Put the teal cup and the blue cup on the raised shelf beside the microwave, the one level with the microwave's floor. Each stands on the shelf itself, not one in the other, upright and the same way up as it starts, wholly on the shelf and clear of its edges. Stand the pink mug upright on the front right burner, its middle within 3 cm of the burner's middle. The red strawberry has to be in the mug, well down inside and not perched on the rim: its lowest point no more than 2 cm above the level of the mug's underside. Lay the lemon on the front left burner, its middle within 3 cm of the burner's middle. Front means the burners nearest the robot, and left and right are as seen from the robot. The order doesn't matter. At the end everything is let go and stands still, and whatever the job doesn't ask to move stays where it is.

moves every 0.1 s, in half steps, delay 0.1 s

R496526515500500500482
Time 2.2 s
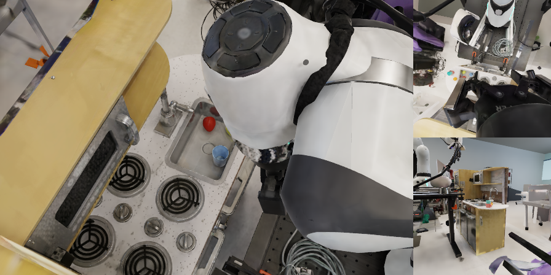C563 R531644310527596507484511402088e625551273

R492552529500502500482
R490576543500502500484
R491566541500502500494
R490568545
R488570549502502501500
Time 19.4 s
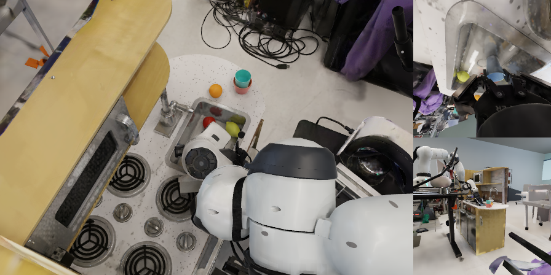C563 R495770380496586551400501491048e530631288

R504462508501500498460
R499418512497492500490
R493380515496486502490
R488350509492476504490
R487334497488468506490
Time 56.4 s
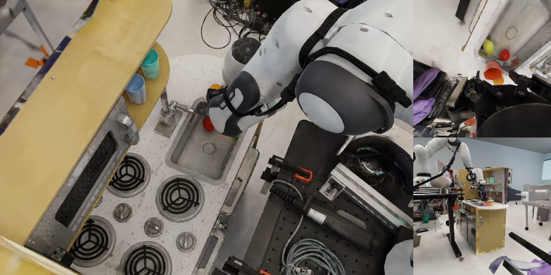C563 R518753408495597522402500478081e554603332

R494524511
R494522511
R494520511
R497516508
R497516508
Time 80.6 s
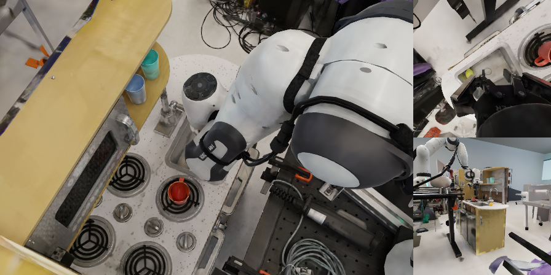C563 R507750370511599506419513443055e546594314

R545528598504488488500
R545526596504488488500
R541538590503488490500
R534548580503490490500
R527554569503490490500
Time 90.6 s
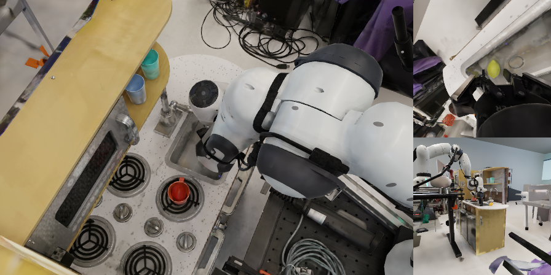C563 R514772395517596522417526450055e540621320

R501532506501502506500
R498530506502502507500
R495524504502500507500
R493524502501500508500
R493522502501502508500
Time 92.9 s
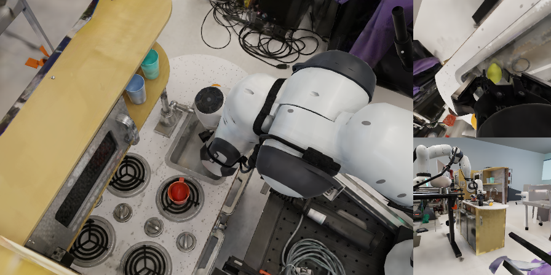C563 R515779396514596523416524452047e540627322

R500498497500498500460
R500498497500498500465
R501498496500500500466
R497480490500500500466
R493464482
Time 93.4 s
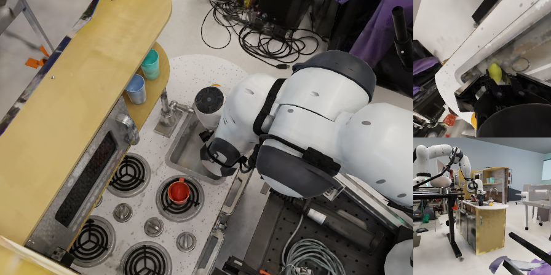C563 R514779396514596523416524452035e540626321

R482432455499496502490
R474400429499494504490
R469384400499490507490
R471378381499486512490
R476380368497484513490
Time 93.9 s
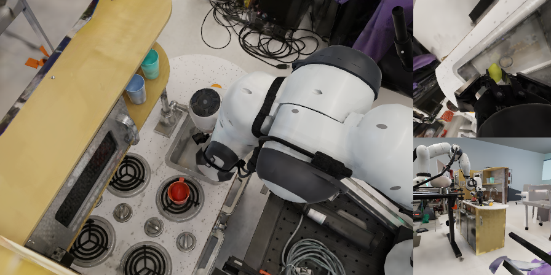C563 R507769389509596525417521448035e539618317

R484386364497482513490
R487392363496480515490
R486396365496480515490
R487410376496480512490
R487422389494480511490
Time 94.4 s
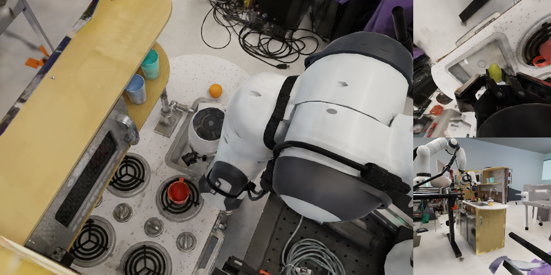C563 R498753366495597525422512438035e540599306

R486432401495480509490
R484442407494480508490
R481448410492480507490
R477454409492478507490
R474458409491478505490
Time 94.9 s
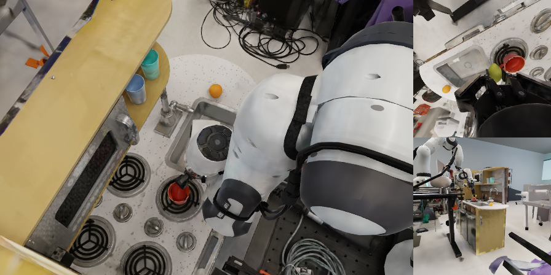C563 R492744348485597520429504429035e544589301

R474464409490476503490
R473466411490476503490
R471472414489476501490
R469476415487474500490
R471480417487474500490
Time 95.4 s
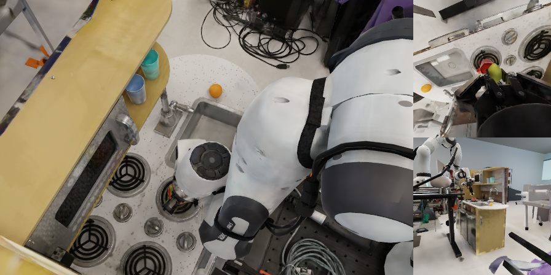C563 R484740330479597512440497420035e546585299

R468486420487474497490
R467492421485474496490
R463496421485474493490
R459500423485474493490
R458508424486474492490
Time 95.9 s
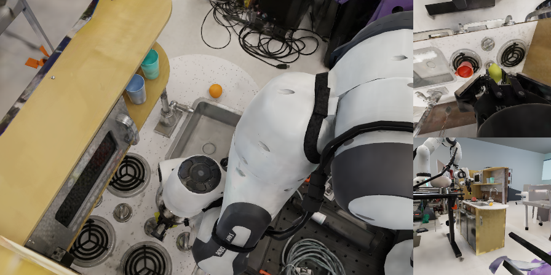C563 R476739313476597500453488412035e547585302

R458516424488474493490
R456532426488476493490
R458546427488476493490
R460554434488478493490
R472548455491482493490
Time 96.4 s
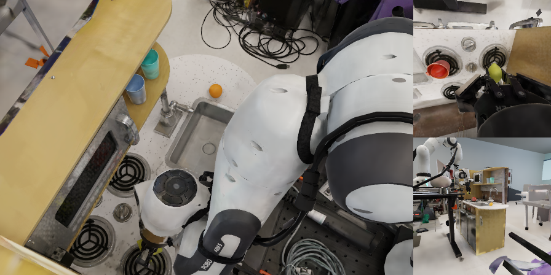C563 R467740297478597489466481408035e545588303

R481554475493488492490
R489556489496492492490
R495556494498492493490
R496554495499494494490
R498542496499494494490
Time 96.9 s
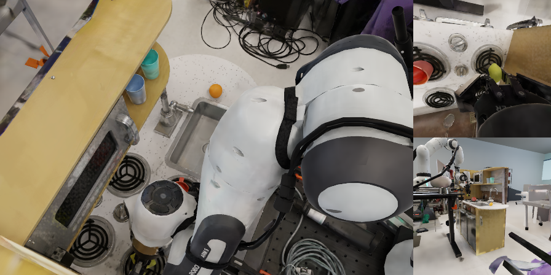C563 R464748292480597484471478407035e542595305

R498536499499496494490
R498530499
R500530500
R503530500
R503528500
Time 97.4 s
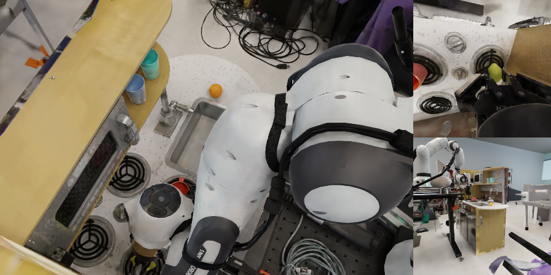C563 R463752291481597483472478407035e540600306

R503526500
R502526501
R502522501
R503518502
R503516502
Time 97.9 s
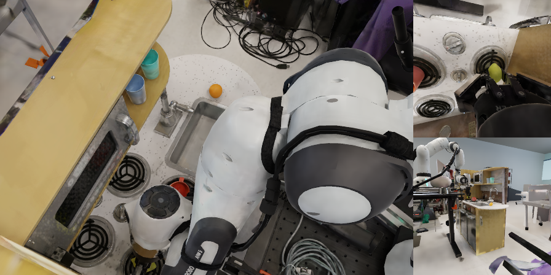C563 R463755291481597482471477407035e539602306

R503514502
R503512502
R503512502
R505512504
R505508504
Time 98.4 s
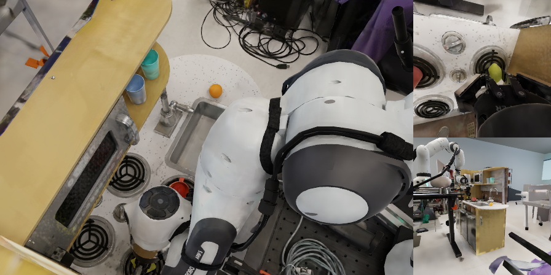C563 R463756291481597482473478406035e539603307

R505506504
hold
hold
hold
hold
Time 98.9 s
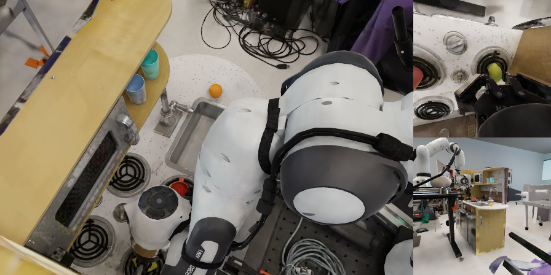C563 R464757292483597483473478406035e538604307

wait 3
R500496503
R502496501
hold
hold
R500496500500500500523
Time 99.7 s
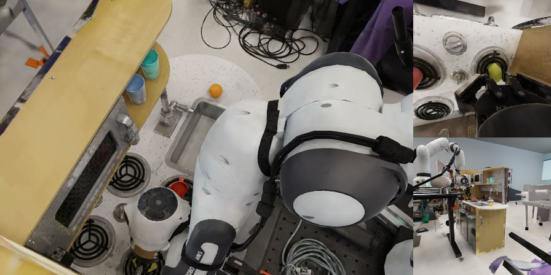C563 R464757291483597483473479406035e538604306

R502496501500500500523
R502496501500500500523
R502496501500500500516
R506476502500500500507
R509456505
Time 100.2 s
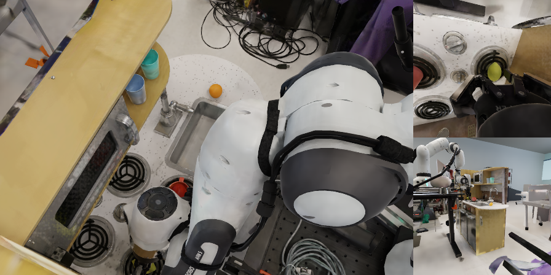C563 R463757292483597483473479406058e539602306

R524416511
R539382518
R566364523
R588358527
R581396520
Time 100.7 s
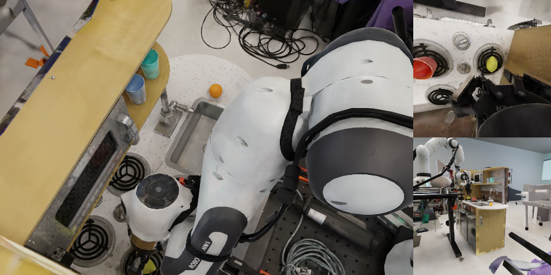C563 R465742295482597484472479406058e544592307

R564436509
R541472499
R523492490
R511500489496496502500
R505500494
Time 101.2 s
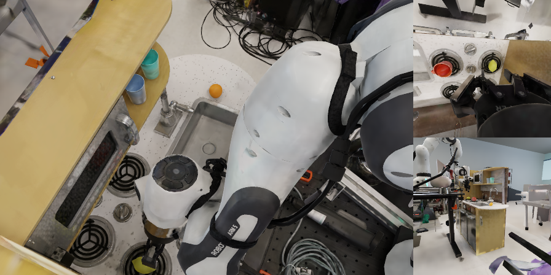C563 R474732297484597484472480406058e553580308

hold
R495498504
R493498502
R493498499
R494500498
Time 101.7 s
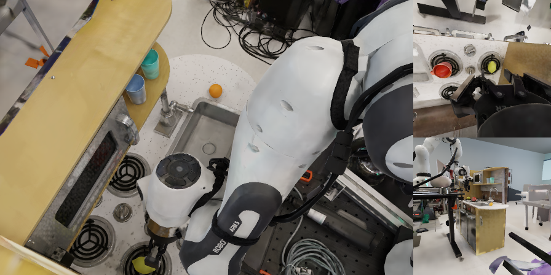C563 R474732297483597483473478406058e553580309

R496500499
hold
hold
hold
hold
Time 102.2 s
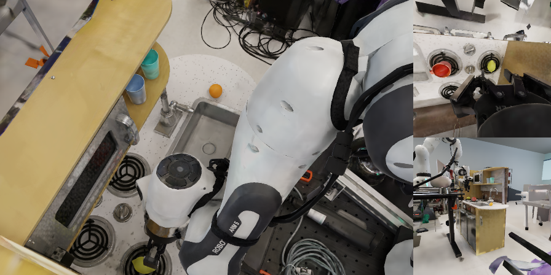C563 R474731297482597483473478406058e553580309

hold
hold
hold
hold
hold
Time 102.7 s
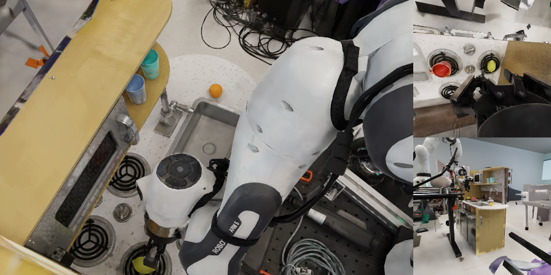C563 R474731297482597483473478406058e553580309

hold
hold
hold
hold
hold
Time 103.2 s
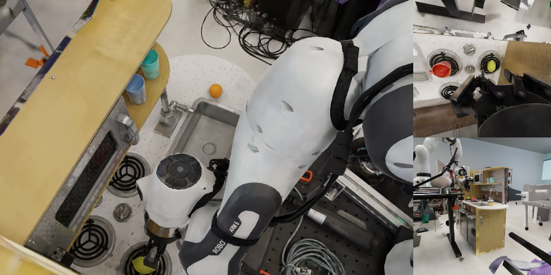C563 R474731297482597482473478406058e553580309

done
